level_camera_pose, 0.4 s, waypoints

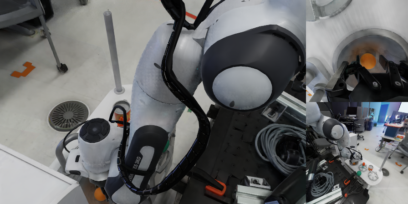R -157 849 357, -8 100 0, 66 5 -75, 56. Camera 820, 0 76 65, 100 0 0
R461712339492600500566505425056

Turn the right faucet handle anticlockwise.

R461694340494600501569505428056
